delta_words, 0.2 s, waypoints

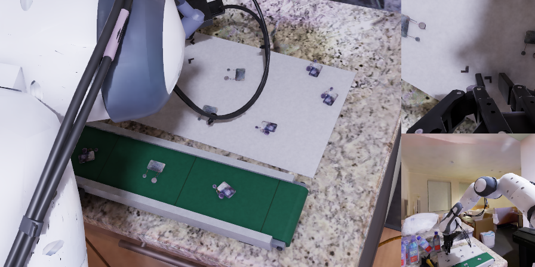R -190 838 686, 0 100 1, -97 0 -22, 25. Camera 863, -14 84 52, 99 16 0

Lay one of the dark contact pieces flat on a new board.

R left 1 down 11 away 7 tipnear 1 ccw 1 close 1
